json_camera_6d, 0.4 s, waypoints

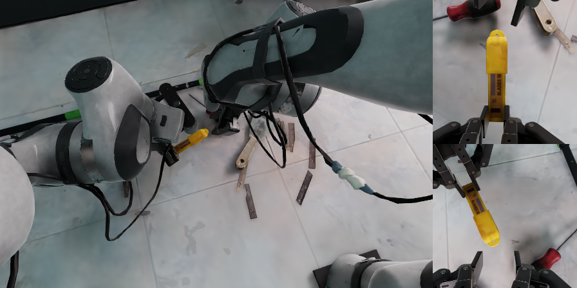R -3 -52 713, -41 44 80, -10 -89 44, 44. L -115 20 704, 18 33 93, 55 75 -37, 23. Camera 755, -1 -39 -92
{"right": {"position": [-0.003, -0.052, 0.713], "rotation": [-0.906, -0.097, -0.412, -0.104, -0.893, 0.438], "gripper": 0.044}, "left": {"position": [-0.115, 0.020, 0.704], "rotation": [0.819, -0.572, 0.048, 0.546, 0.750, -0.374], "gripper": 0.023}}

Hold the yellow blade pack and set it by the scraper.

{"right": {"position": [0.011, -0.067, 0.742], "rotation": [-0.943, -0.308, -0.125, 0.225, -0.869, 0.440], "gripper": 0.050}, "left": {"position": [-0.110, 0.039, 0.706], "rotation": [0.601, -0.757, 0.257, 0.797, 0.545, -0.259], "gripper": 0.013}}
